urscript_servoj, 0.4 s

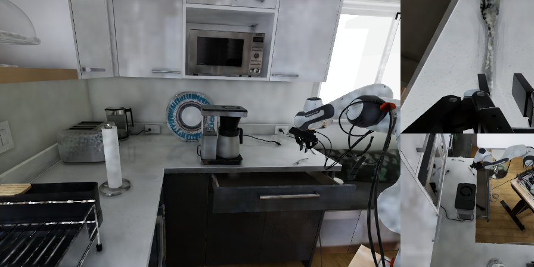R joints -54 46 14 -71 -21 130 58, 566 -592 276, 11 -27 -96, 99 -3 12, 28. Camera 62 627 716, 76 -58 -30, -60 -80 3
servoj([-0.9453, 0.7968, 0.2403, -1.2346, -0.3705, 2.2721, 1.0123])
rq_move(174)

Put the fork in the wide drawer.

servoj([-0.9250, 0.8735, 0.2139, -1.2361, -0.3916, 2.3630, 1.0227])
rq_move(173)
